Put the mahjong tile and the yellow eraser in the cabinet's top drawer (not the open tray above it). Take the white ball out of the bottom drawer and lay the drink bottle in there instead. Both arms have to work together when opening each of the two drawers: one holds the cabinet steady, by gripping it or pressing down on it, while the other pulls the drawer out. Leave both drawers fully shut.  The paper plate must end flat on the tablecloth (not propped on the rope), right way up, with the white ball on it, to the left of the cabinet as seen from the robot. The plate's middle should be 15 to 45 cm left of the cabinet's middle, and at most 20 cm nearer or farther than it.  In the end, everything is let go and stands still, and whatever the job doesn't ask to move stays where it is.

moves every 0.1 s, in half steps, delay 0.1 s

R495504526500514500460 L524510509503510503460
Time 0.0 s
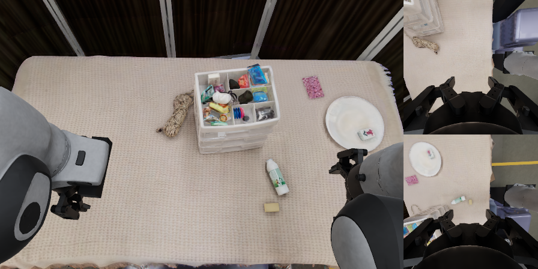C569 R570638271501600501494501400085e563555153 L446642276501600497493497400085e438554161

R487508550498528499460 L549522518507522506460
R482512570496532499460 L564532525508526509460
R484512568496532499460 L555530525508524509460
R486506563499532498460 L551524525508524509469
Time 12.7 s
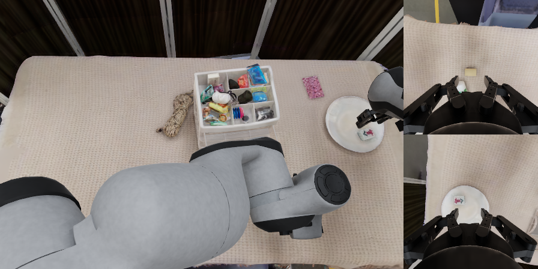C569 R634691333500600499403500477059e591570240 L558698271500600500400500495066e468566240

R519512499
R515510500500496500500
R515512498
R520516497
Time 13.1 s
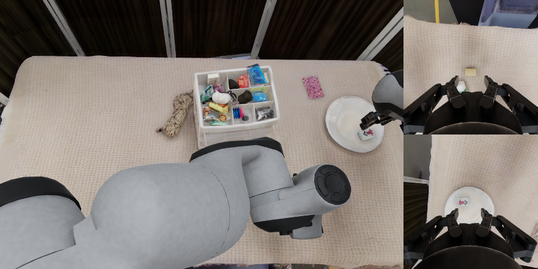C569 R638694333500600499403500475059e593572241 L558698271500600500400500495066e468566240

R520514497
R515510500
R513508500
R513510498500498500500
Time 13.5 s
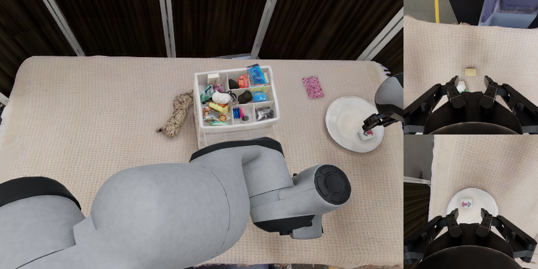C569 R641696333500600499403500475059e594574242 L558698271500600500400500495066e468566240

R513510498
R509508498
R504504499
hold
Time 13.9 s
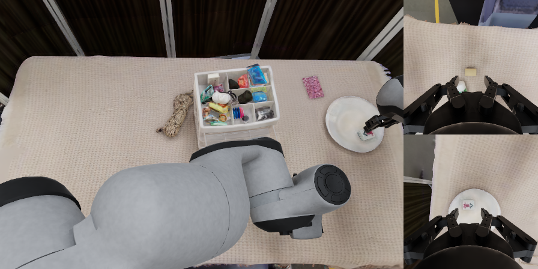C569 R643697333500600500403500475059e595575242 L558698271500600500400500495066e468566240

hold
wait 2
R506528500 L502526501500502500500
R510552501500504500500 L504552499500506500500
R510568501 L504568499
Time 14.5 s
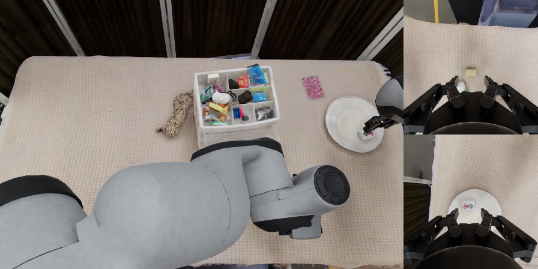C569 R643700333500600499403500475059e596576243 L558701271499600499400499496066e469568241

R506562502 L504562501
R501536502 L503536505
R501520502 L503522505
R502508501 L501510502
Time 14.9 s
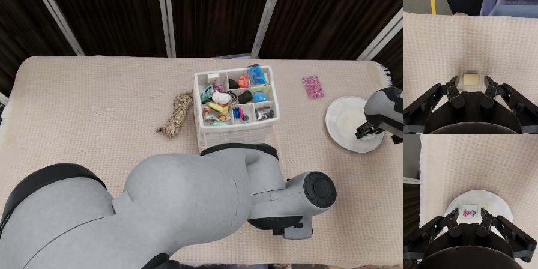C569 R644712333500600499403500477059e598582247 L558712271499600499400499497066e473574246

L501504502
R499502502500500500460 L501502502502500499460
R499502502500500500460 L501502502502500499460
R500502500500500500460 L499502502502500499460
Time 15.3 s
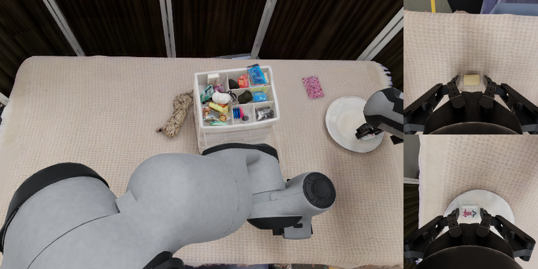C569 R644712333500600499403500477051e598583247 L559713271500600499400500497057e474574246

R502500501500500500460 L498502499500500500460
R500476500500500500460 L498500499500500500460
R500450500500500500460 L500500500500500500461
R499456498500500500460 L500500500500500500461
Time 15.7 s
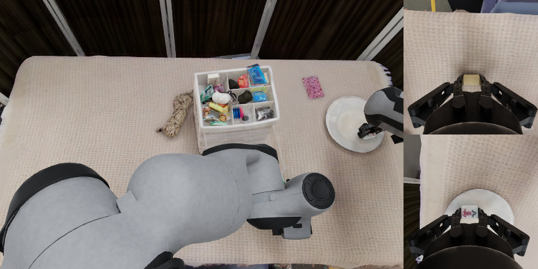C569 R644710333500600500403500477040e598582247 L559713271500600500400500497038e474574246

R497460495 L500474500500500500461
R497462495 L500450500
R499466498 L498446499
R497480497 L497468497
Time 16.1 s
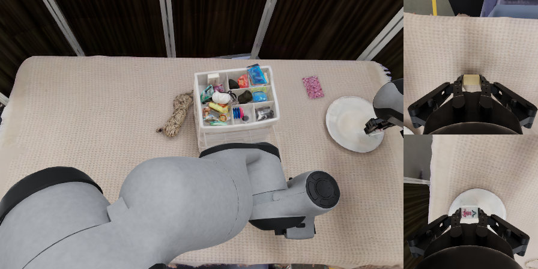C569 R644701333500600500403500477040e596578244 L559707272500600501400500497038e472572244

R499506498 L497490495
R500508500 L499488498
L502482501
L500480500
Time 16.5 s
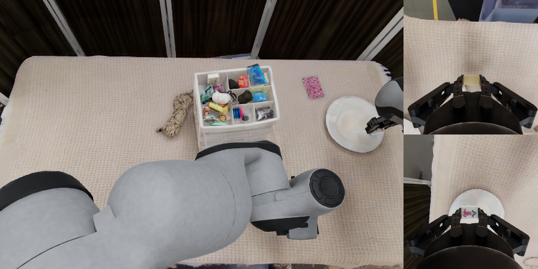C569 R644700333500600500403500477040e596577244 L559703272500600500400500497038e470569242

L499484498
L499488498
L498494499
hold
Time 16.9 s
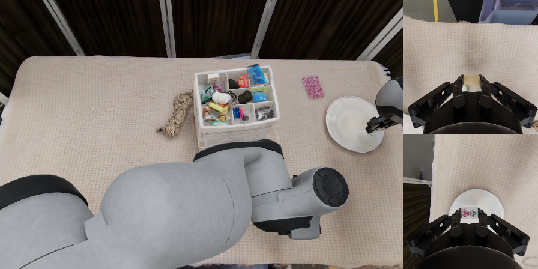C569 R644700333500600500403500477040e596576243 L559701272500600500400500497038e470568241

hold
hold
hold
hold
hold
